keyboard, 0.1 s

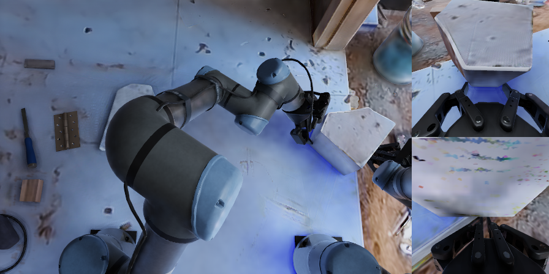R 493 987 239, -56 68 47, 65 2 76, 12. L 331 950 302, 58 77 -27, -42 0 -91, 84. Camera 973, -1 96 29, 100 1 0

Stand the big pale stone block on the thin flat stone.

R> w1 L> x9
